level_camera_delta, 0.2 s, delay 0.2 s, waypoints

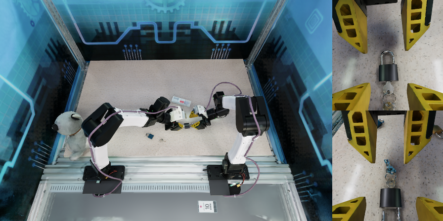R 136 888 451, -86 51 -11, -12 0 99, 49. L 73 882 442, 79 61 10, 7 6 -100, 37. Camera 946, -1 86 51, 100 1 0

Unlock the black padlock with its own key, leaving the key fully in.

R515475515499517490501 L450480510500499500501
